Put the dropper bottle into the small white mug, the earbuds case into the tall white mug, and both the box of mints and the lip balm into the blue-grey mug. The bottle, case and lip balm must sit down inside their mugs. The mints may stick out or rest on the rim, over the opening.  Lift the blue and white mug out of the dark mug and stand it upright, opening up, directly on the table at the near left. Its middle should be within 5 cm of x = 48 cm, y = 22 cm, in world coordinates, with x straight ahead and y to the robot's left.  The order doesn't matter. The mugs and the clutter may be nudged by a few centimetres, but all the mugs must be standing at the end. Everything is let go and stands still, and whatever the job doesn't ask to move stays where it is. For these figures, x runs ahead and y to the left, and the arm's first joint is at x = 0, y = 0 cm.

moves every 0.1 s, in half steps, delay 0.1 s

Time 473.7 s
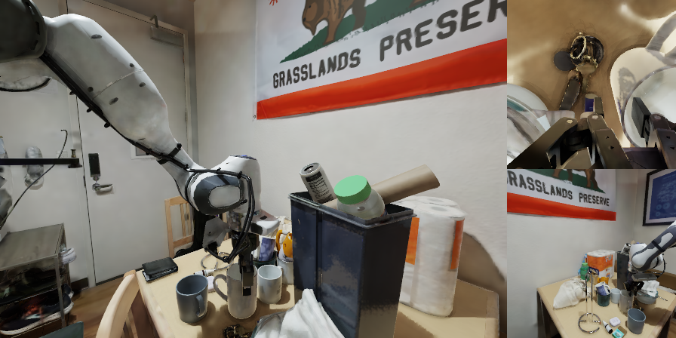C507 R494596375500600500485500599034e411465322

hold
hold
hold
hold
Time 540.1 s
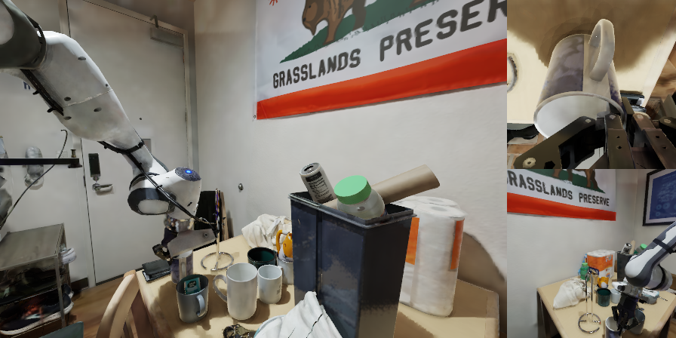C507 R429601414471591529427499431008e399462325

R498526504
R498516504
R498508504
R498508502
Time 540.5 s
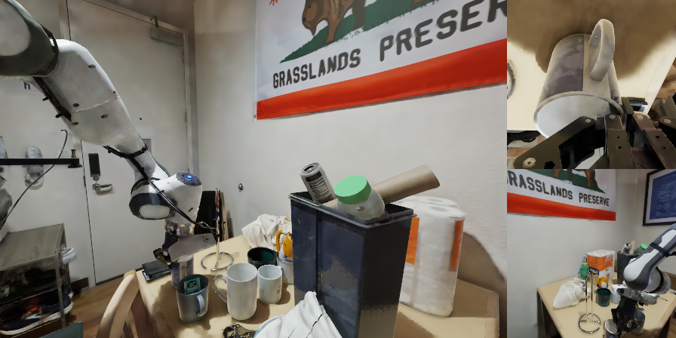C507 R430603414471591529427499431008e401463326

R498508500
R498508500498498498523
R498508500498498498523
R498508498496498498521
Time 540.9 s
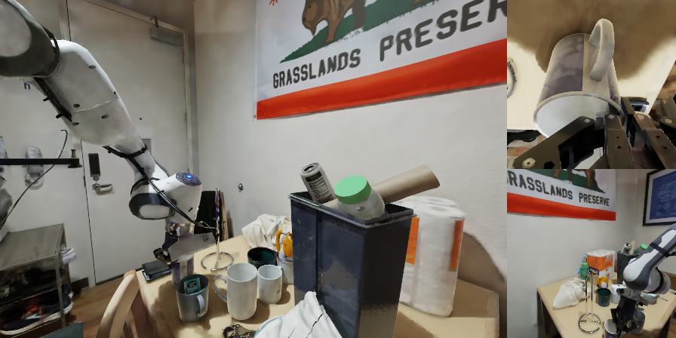C507 R429603415472591529427500431019e402463326

R498508494496500500511
R500506494
R502504494
R502502496
